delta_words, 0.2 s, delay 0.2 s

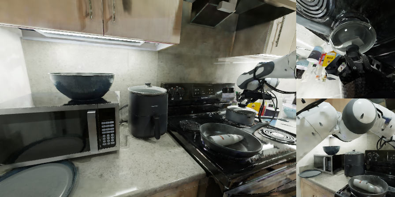R 739 237 880, 16 86 48, -95 0 31, 41. Camera 386, 1 24 97, 100 -3 0

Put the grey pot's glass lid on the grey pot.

R right 1 up 2 away 4 tipaway 1 close 41
